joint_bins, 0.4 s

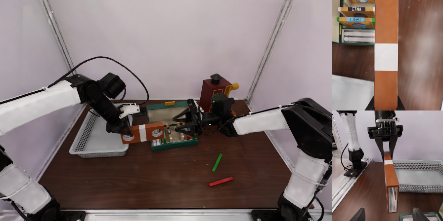R joints 33 103 55 39 -64 -8, 281 -35 213, -13 99 -7, 99 13 -1, 55. L joints -37 89 85 -65 14 39, 254 158 204, 11 -40 -91, -98 -21 -3, 21. Camera -176 10 659, 77 0 -63, 0 -100 0

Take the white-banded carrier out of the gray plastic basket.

133 133 134 128 129 128 148 128 128 128 127 128 128 0
